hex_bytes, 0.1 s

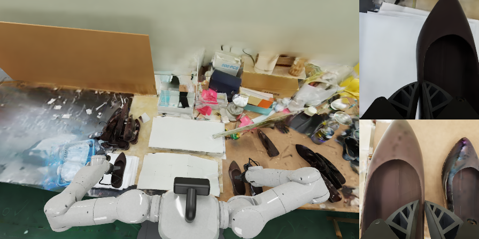R 437 1271 331, 2 98 21, 100 -3 3, 8. L -442 1252 383, -1 98 19, 100 0 6, 9. Camera 1347, 1 84 53, 100 -1 0

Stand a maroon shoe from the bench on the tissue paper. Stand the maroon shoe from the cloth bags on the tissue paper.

82B7CC6F27D38187F4FFF7FF84C73E8057FD80AFFF
